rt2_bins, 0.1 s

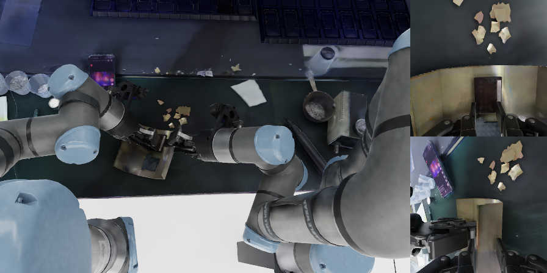R 272 32 86, 22 67 -71, -22 -67 -71, 32. L 291 93 31, -16 -48 -86, -26 -82 50, 31. Camera 19 16 872, 33 -8 -94, -3 -100 8

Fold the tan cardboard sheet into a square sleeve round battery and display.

0 128 128 128 128 128 128 161 128 129 131 128 128 128 168
